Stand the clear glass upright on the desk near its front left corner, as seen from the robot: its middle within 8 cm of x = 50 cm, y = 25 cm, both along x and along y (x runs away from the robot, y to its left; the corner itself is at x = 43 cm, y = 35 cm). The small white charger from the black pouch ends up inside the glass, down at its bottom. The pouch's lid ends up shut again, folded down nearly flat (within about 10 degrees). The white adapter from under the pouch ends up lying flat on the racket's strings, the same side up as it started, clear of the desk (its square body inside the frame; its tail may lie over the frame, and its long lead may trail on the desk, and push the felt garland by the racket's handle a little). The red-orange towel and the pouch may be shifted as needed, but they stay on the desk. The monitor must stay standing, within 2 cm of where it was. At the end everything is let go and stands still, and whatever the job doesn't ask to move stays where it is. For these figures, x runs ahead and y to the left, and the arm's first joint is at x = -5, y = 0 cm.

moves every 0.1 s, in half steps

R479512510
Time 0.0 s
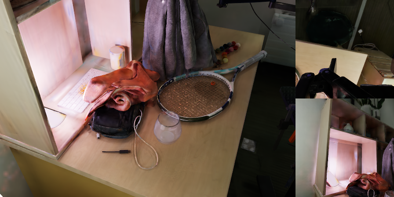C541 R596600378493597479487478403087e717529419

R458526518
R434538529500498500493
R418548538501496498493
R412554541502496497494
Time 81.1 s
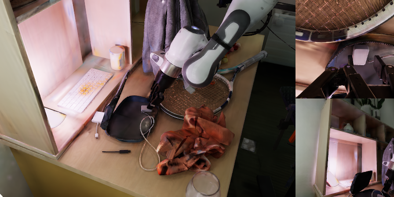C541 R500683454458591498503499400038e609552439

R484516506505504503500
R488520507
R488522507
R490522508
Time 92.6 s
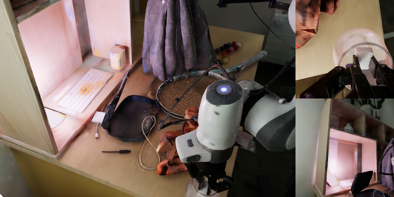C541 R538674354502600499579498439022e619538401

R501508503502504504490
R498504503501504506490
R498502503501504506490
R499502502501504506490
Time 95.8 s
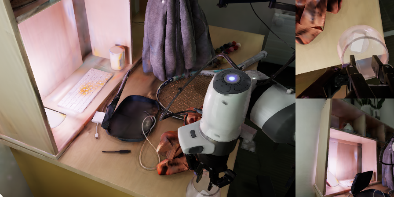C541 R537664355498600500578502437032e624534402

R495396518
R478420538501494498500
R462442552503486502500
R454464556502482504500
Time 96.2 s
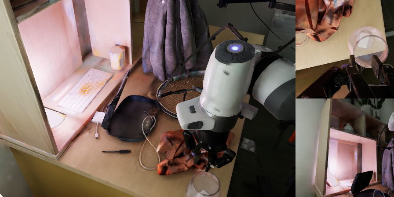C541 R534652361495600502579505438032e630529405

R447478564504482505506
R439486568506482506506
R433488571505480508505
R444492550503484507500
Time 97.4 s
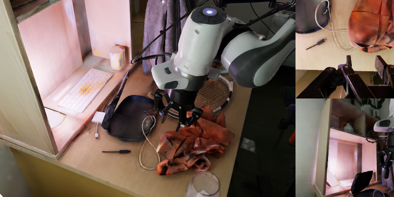C541 R514644390483598507587518454043e628529412

R431504548502484508500
R424504551503482509500
R418500561505480510500
R431502548503484509500
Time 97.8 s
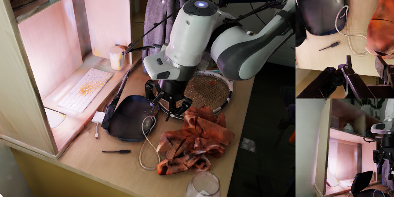C541 R508643397479597508588522459043e627530414

R428502549503484509506
R426502552503482509506
R418500561505480510505
R430504550505484508500
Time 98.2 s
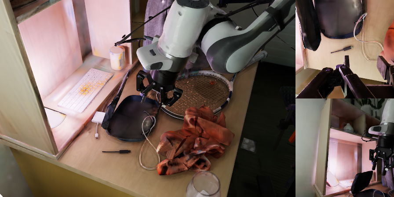C541 R500641407474596508589528465049e624532417

R428504553503484509500
R422502554503482509500
R417500563505480510500
R428502549503484509500
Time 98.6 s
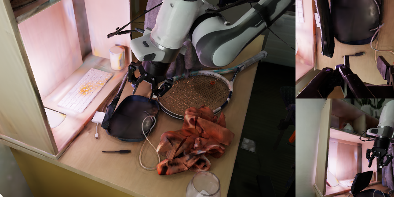C541 R492639416469595509590532470049e621534420

R428504549503484509505
R431506544503484509505
R432504542505484508500
R436504540505484508500
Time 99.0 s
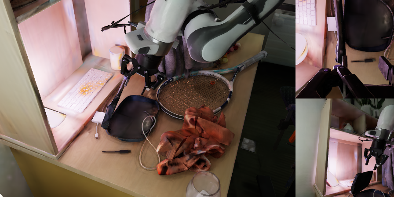C541 R487638423466594509590535475054e619536422

R442506531503486507500
R446508525503488507500
R452508519501490506500
R455508514501490506500
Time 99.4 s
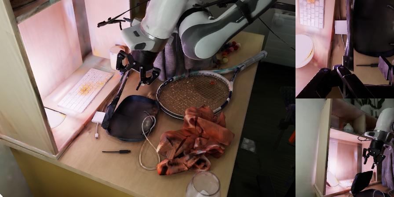C541 R483637428463592509590538478054e617538424

R458508513501490506500
R459508512500490504500
R461508513500490504500
R462510511500490504500
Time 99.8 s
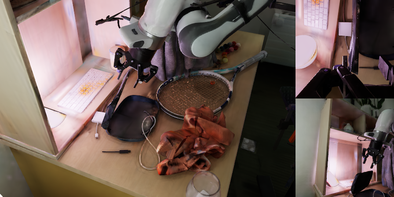C541 R481637430462592509590539480054e616539425

R465510506501492503500
R469512499499492502500
R472512496499494502500
R474512495499494502500
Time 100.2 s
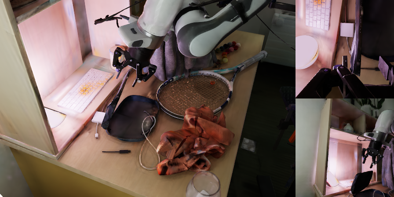C541 R480637431461592509590540481054e616540425

R474510495499494502500
R474510495499494502500
R476510496
R483508496
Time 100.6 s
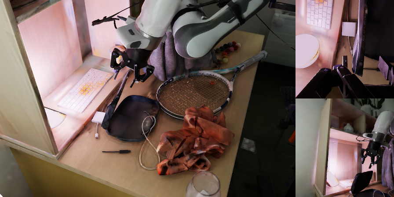C541 R477638431461592509590540483054e614541426

R489506498
R495500497
hold
R504496498
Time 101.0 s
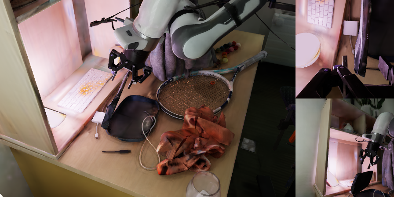C541 R476639431460591508590540483054e613543426

R504496498
R506498499
R506498499
R504498500
R506498502
R506498502
R506498502
R498516503
R491532503
R482550505
R474562507
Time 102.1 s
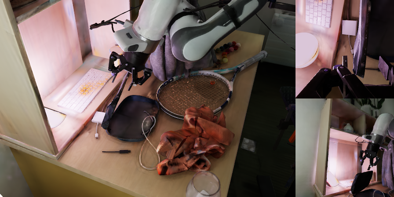C541 R476641431461592507590540483054e612544426

R466568509
R460568510
R483566504503500507500
R507562500503500509500
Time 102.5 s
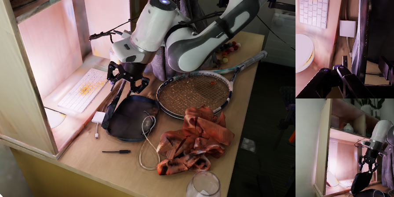C541 R474651431460591507590541483054e608548426

R537564495504500512500
R560566491506502513500
R554546494505504510500
R562546492505504510500
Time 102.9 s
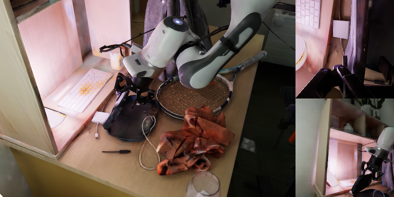C541 R478661430454588508587547485054e608549424

R566546493503504514500
R556534494502504511500
R559548493502502511500
R555556492501502513500
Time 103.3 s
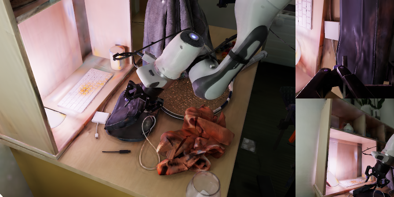C541 R484667429449585510584552486054e608548420

R543544492501502510500
R540552490501502510500
R534554491501502510500
R526544493500502507500
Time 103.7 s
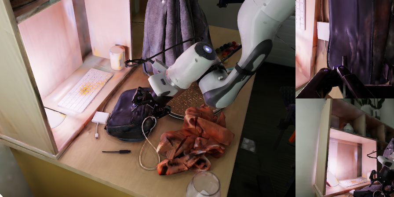C541 R490672429444582511581557486054e606550413

R531522492
R537496491498504499500
R541472491496504495500
R549456491495504492500
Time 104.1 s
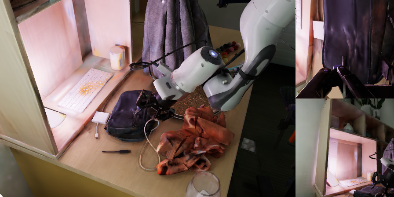C541 R494673428443581511580558487054e607550409

R543462492497504493500
R538476493497502493500
R530492493497502493500
R527504496500502493500
